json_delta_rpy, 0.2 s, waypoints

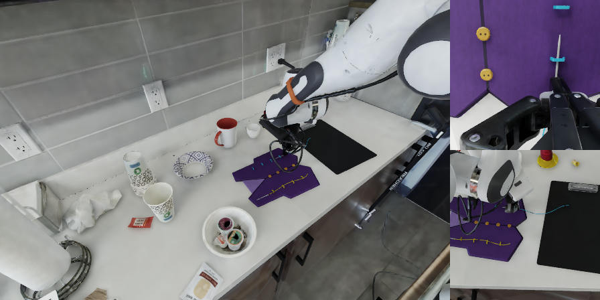R 630 -31 19, 0 0 -100, 100 -7 0, 1. Camera 159 500 631, 67 -35 -65, -51 -86 -6

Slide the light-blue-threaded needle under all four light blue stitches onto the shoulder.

{"arm": {"position": {"x": 1.1, "y": 8.6, "z": 0.0}, "rotation": {"roll": 0.0, "pitch": 0.1, "yaw": -0.2}, "grip": 0.00}}
